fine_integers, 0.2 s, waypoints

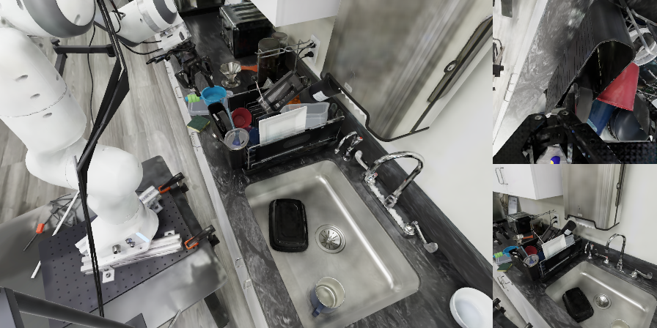R 408 253 247, 17 -48 -86, 96 27 4, 60. Camera 120 -489 841, 32 51 -80, 85 -53 0
40839,25330,24721,16180,21136,-3998,6020

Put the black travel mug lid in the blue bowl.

40517,22238,24768,17412,19128,-4757,5980
